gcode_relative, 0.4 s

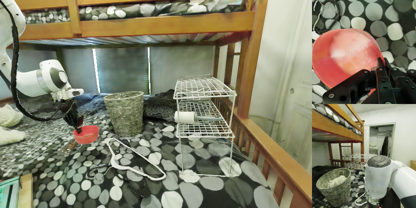R 327 307 158, 18 -13 -98, -46 87 -20, 4. Camera 226 -487 511, 57 77 -30, 80 -60 -1

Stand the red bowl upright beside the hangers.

G91 G1 X-9.9 Y6.8 Z-36.1 A-0.2 B0.1 C0.7 S0.0
